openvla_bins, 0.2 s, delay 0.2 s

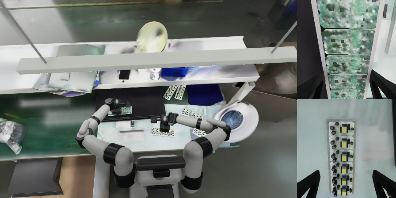R 103 207 1303, -21 49 84, 10 -85 52, 74. L -225 91 1340, 11 49 86, 7 86 -50, 62. Camera 1323, 0 -50 -87

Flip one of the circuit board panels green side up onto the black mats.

127 131 132 127 133 125 214 126 128 134 129 125 129 165
